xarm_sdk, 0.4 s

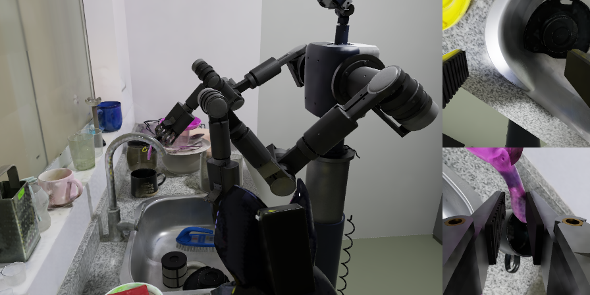R 669 -31 388, 66 -3 -75, 53 -69 49, 17. L 444 415 315, -9 -1 -100, 66 -75 -5, 74. Camera 545 1217 839, -10 -93 -34, -99 10 0
right.set_servo_cartesian([668.8, -31.1, 387.7, 146.9, -26.3, 53.3])
right.set_gripper_position(192)
left.set_servo_cartesian([443.6, 415.0, 315.1, -177.2, 4.1, 41.6])
left.set_gripper_position(845)

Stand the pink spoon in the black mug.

right.set_servo_cartesian([707.6, -70.8, 370.8, 170.9, -40.0, 13.3])
right.set_gripper_position(137)
